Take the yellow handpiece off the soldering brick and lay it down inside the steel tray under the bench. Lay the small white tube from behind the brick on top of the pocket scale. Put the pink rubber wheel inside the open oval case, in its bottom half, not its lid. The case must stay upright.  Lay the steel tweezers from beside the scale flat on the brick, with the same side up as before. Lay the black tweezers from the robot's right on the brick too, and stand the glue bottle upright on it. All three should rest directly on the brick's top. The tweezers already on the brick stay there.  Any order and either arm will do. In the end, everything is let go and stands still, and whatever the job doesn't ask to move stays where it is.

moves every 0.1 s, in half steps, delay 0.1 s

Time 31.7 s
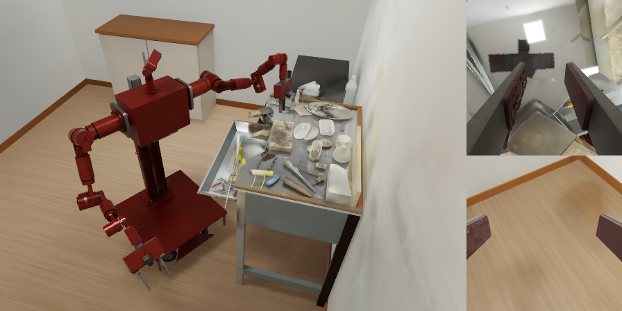C541 R417844434550566444426499433094e331807524 L572775672508599485464489407034e531743718 E547537

L545498567522452496500e504480500
L527498542512472496500e502490500
L508500514504490498500e500498500
L500500502
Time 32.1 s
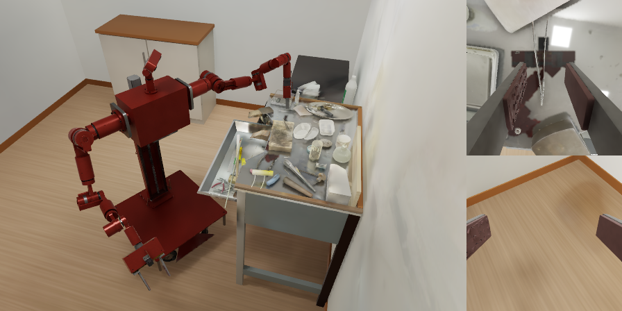C541 R417844434550566444426499433094e331807524 L579775682512599498487499401034e532740718 E547537

hold
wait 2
L500512502
L502524504
L502528504
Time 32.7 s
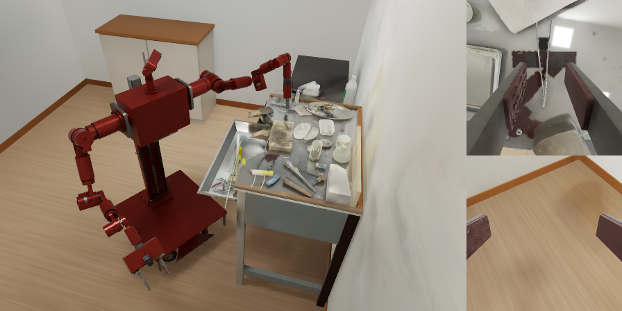C541 R417844434550566444426499433094e331807524 L579777683512599498488500401034e531742718 E547537

L500526504
L502526502
L504526500
L504520500
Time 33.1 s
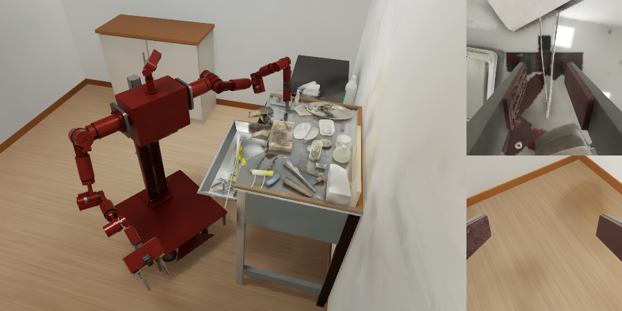C541 R417844434550566444426499433094e331807524 L579782683512599498488500401034e530746718 E547537

L502514500
L500510500
L500506500500500500472
L500502500500500500472
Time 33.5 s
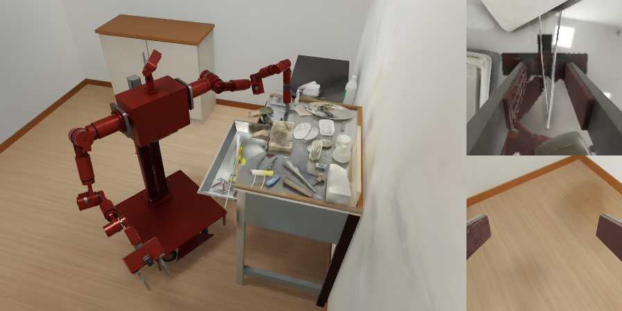C541 R417844434550566444426499433094e331807524 L579784683512599498488500401019e530747718 E547537

L500500500500500500487
L500500500500500500494
L500500500500500500494
L500500500500500500494
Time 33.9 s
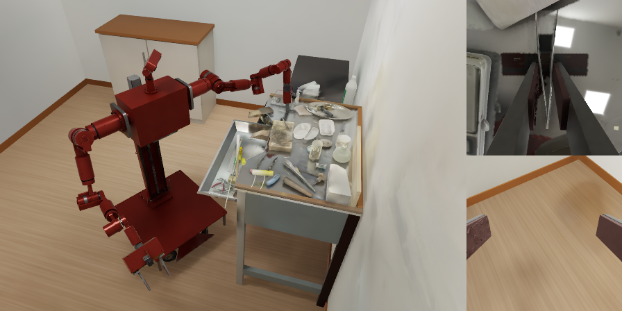C541 R417844434550566444426499433094e331807524 L579784683512599498488500401012e530748719 E547537

L492498500
L484496502
L478494502
L474494502
L482496502
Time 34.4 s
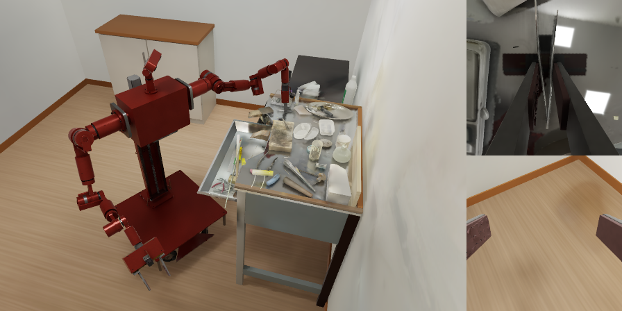C541 R417844434550566444426499433094e331807524 L575783684512599498487500401012e529748719 E547537

L488470502
L490442502
L496426500
L498424500
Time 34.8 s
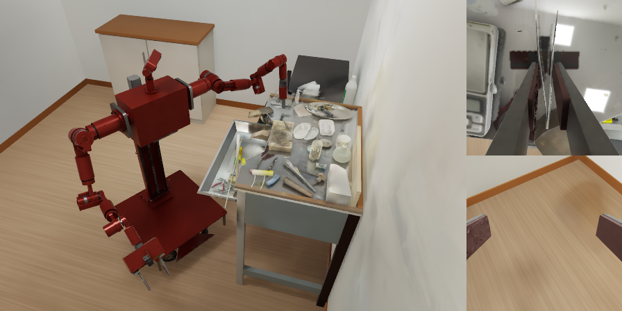C541 R417844434550566444426499433094e331807524 L573773684512599498487500401012e530745718 E547537

L500456500
L502490498
hold
hold
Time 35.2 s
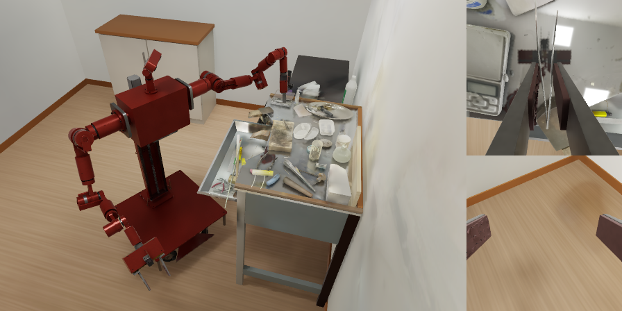C541 R417844434550566444426499433094e331807524 L573767684512599498487500401012e532738718 E547537

hold
L502498494500508498490e500494502
L508488472502526496490e500472504
L511482442504548494490e504444502
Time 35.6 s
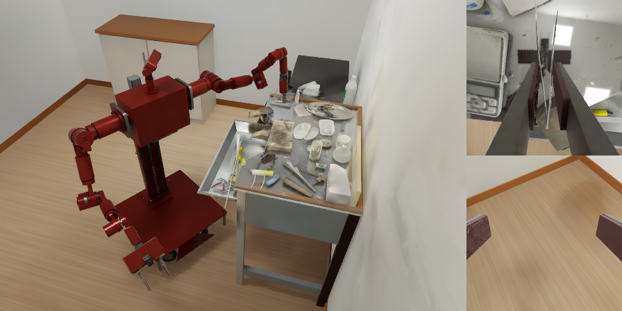C541 R417844434550566444426499433094e331807524 L574766681513599497478500402012e532734718 E547537

L507482410506566492490e508428494
L494492378508580496490e516416476
L476508358506586502490e521416460
L458520351502584504490e523426446
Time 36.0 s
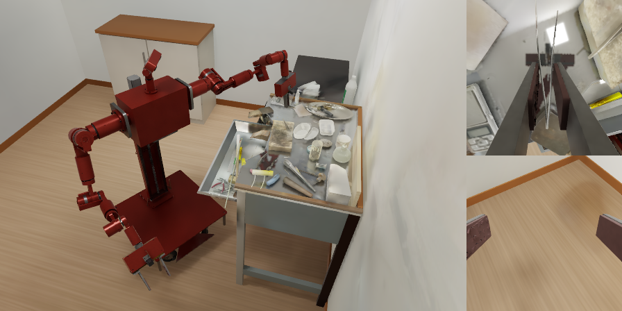C541 R417844434551566444426499433094e331807524 L573764657514599492428504430012e535720714 E547537

L444534363500574508490e523444440
L442536391500558510490e519462446
L459526437500534508490e513480464
L486512476500512502490e504494486
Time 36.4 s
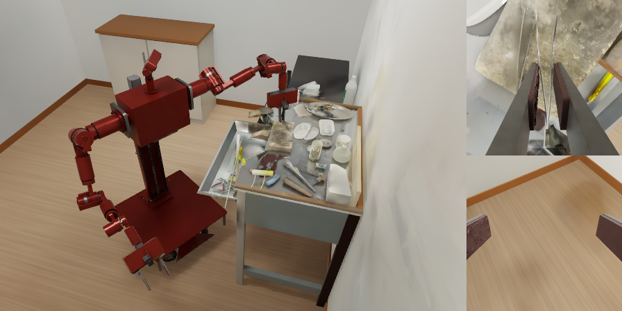C541 R417844434550566444426499433094e331807524 L562770633504599488405500467012e539710705 E547537

L498502496
hold
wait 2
L498514500
L498526502
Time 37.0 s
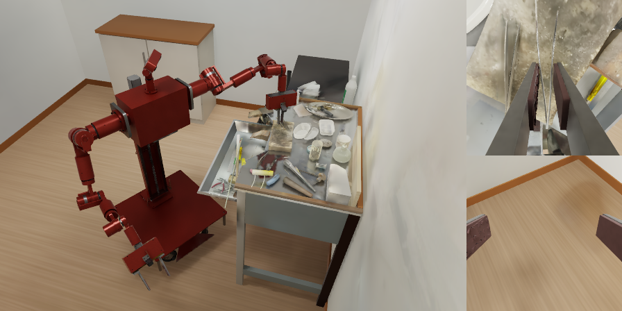C541 R417844434550566444426499433094e331807524 L562771632504599488405500469012e539710703 E547537

L498528502
L498524502
L500516502
L500510500
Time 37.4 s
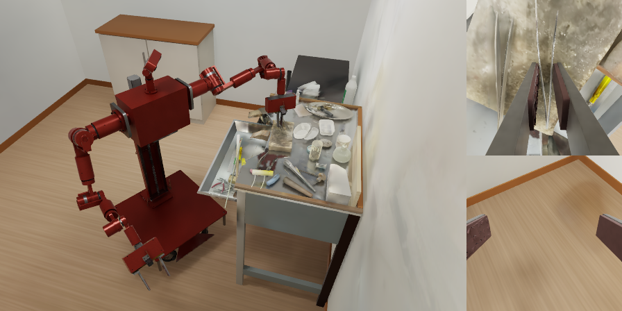C541 R417844434550566444426499433094e331807524 L562776633504599488405500469012e539712704 E547537

L500506500500500500514
L500502500500500500514
L500500500500500500507
hold
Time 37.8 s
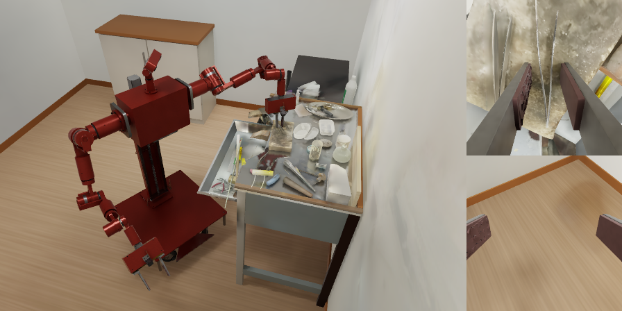C541 R417844434550566444426499433094e331807524 L561777633504599488405500469025e539712704 E547537

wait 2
L500484500
L500468500
L500448500500500500506
L500432500500500500506
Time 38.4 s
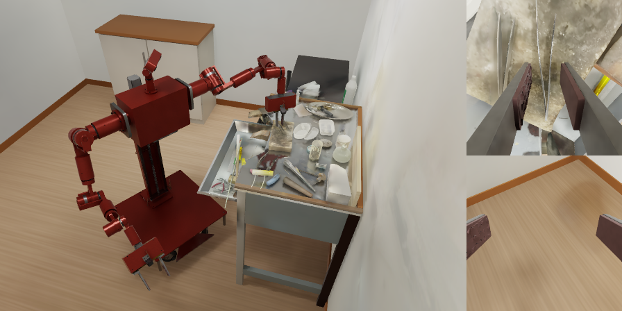C541 R417844434550566444426499433094e331807524 L561771633504599488405500468029e539711703 E547537

L500456500
L500490500
hold
hold
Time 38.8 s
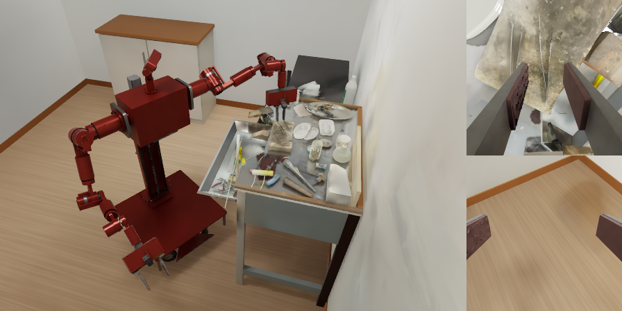C541 R417844434550566444426499433094e331807524 L562765632504599488405500468031e539706701 E547537

L502498496500502500500e502496494
L506494482502506500500e504484478
L507492466506512502500e507468456
L509488446508516502500e509456432
L509488426508520500500e507452414
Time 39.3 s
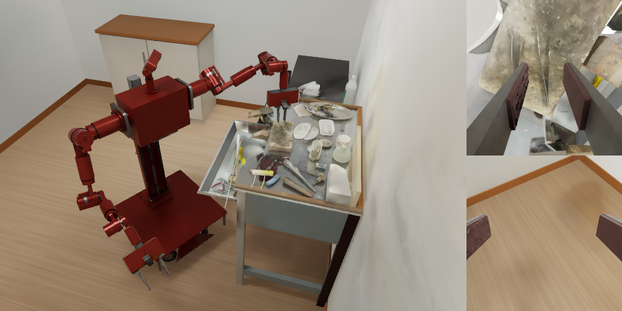C541 R417844434550566444426499433094e331807524 L563763626502600492403500476031e540701692 E547537

L505492408508526500500e504454394
L498496388506530500500e498458376
L486506372506532500500e490470364
L474514360504536500500e482482354
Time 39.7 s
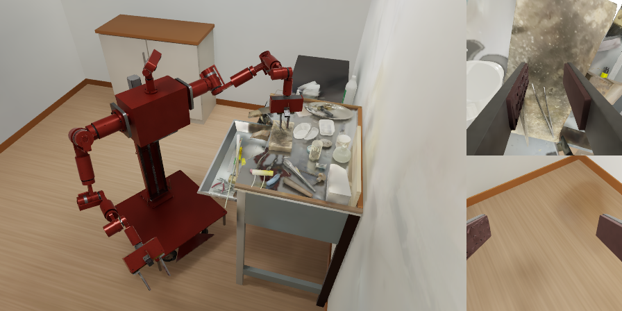C541 R417844434550566444426499433094e331807524 L563762603501600496400501498031e539693668 E547537

L460526355502536500500e472496356
L448534359500534500500e464508364
L438536365498534502500e458516373
L434536379498532502500e456522391
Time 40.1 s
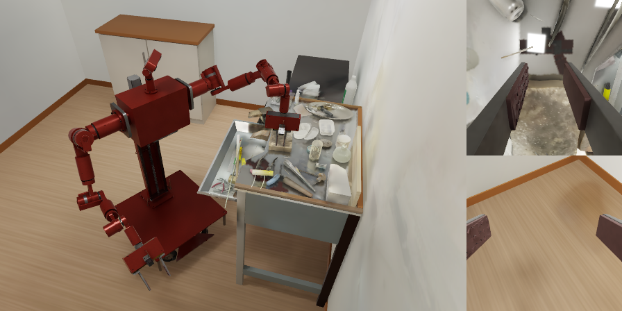C541 R417844434550566444426499433094e331807524 L553768573499600495403500525031e533693641 E547537

L437536401498528502500e459526411
L447530429498520502500e469520438
L467518458498510502500e482512466
L488506484e494504490
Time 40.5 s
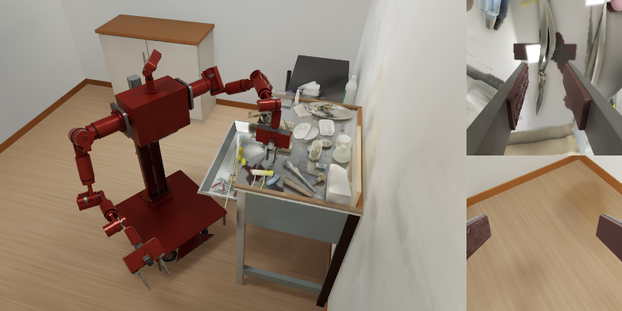C541 R417844434550566444426499433094e331807524 L542774556497600494408500539031e526697625 E547537

hold
hold
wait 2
L500512500
L500524498
